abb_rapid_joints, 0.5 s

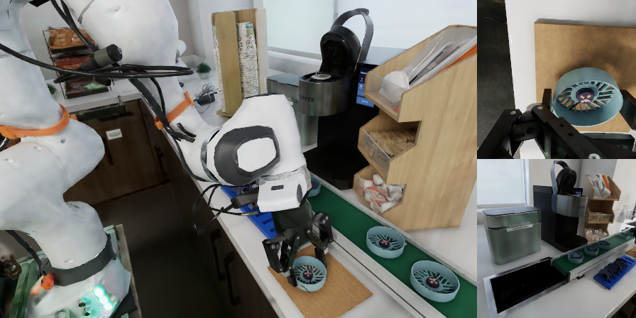R joints -47 1 10 -150 -45 158 95, 364 -295 24, 0 -33 -94, 100 -4 1, 67. Camera 95 -566 488, 41 77 -48, 85 -52 -10
MoveAbsJ [-47.4,0.6,9.8,-150.1,-44.5,158.4,94.9], vmax, fine, tool0;
g_MoveTo 66.9;

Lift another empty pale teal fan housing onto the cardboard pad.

MoveAbsJ [-47.7,2.3,9.7,-148.3,-47.2,158.0,96.9], vmax, fine, tool0;
g_MoveTo 26.5;
